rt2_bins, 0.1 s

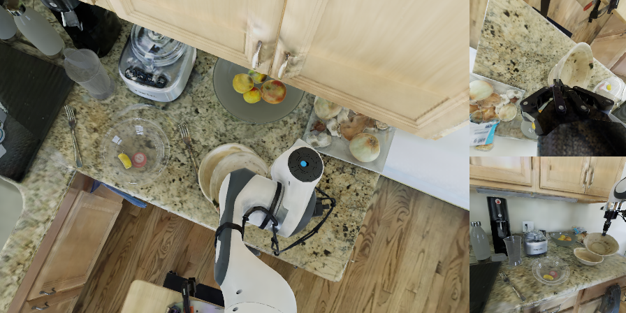R 507 18 213, -1 8 -100, -42 90 8, 7. Camera 338 79 1317, 19 5 -98, 30 -95 1

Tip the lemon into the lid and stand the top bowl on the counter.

0 127 117 124 134 130 124 254
